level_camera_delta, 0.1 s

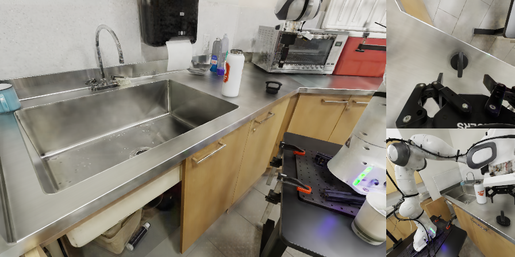R 495 211 1065, 0 100 0, -38 0 -93, 88. Camera 361, 3 51 86, 100 -5 0

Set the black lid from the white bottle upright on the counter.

done
